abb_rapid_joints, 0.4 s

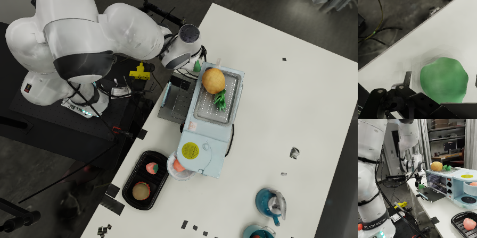R joints -9 27 40 -138 -24 166 95, 415 337 32, 3 24 -97, 71 68 19, 86. Camera 497 -180 947, -7 22 -97, 96 29 0
MoveAbsJ [-8.6,26.9,39.8,-137.6,-23.6,166.3,94.8], vmax, fine, tool0;
g_MoveTo 86.1;

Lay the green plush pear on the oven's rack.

MoveAbsJ [-6.1,26.8,37.2,-137.2,-25.7,167.1,97.8], vmax, fine, tool0;
g_MoveTo 32.5;
